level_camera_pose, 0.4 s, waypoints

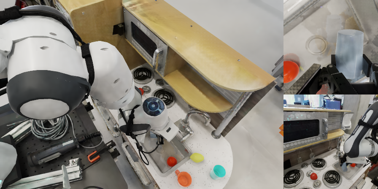R 89 844 378, 14 98 16, -2 -16 99, 46. Camera 912, 0 81 59, 100 0 0
R522711345514598516498484599046

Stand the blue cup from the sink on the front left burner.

R523705343512598517497483599006
